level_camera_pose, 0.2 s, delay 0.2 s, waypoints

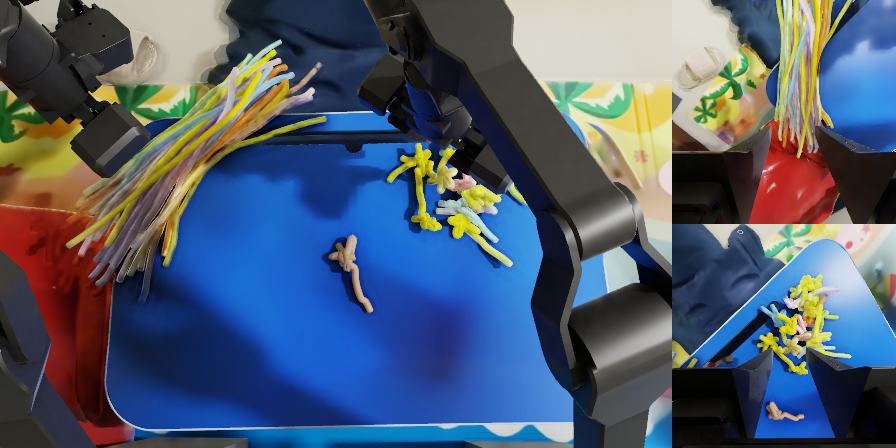R 111 619 274, 19 98 4, 75 -12 -65, 38. L -271 574 280, 5 100 1, 72 -3 -69, 50. Camera 708, -2 96 28, 100 2 0
R528655318519598504575488435038 L432643320505600501572497431050

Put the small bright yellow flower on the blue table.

R530655321521598504569488429038 L431643320505600502572498430052
